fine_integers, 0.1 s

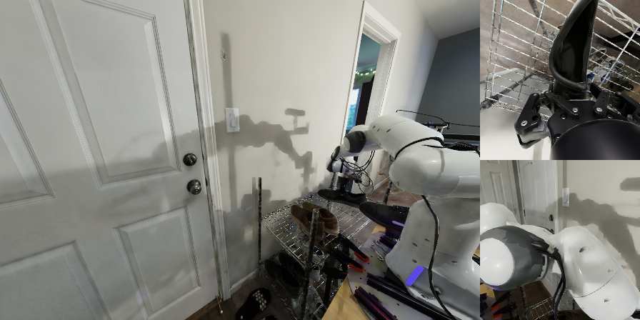R 388 -597 -79, -3 1 -100, -30 95 2, 87. Camera 55 600 525, 79 -54 -27, -57 -82 -4
38755,-59675,-7912,4794,-30742,-277,8731

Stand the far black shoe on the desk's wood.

39103,-59955,-8506,4843,-30997,-98,8760
